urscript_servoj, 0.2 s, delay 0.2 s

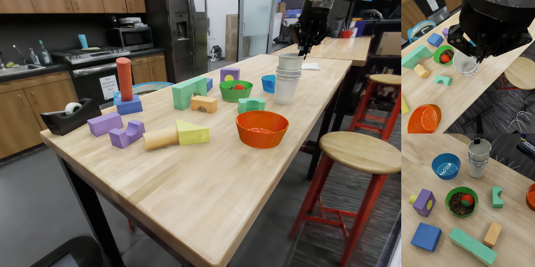R joints -6 -6 -27 -128 6 124 -6, 438 -260 150, 5 12 -99, -52 -85 -13, 3. Camera 151 420 262, 66 -57 -49, -67 -74 -4
servoj([-0.1070, -0.0966, -0.4733, -2.2406, 0.1097, 2.1633, -0.1012])
rq_move(246)

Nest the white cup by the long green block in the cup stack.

servoj([-0.1076, -0.0546, -0.4832, -2.2583, 0.1684, 2.2262, -0.1638])
rq_move(248)
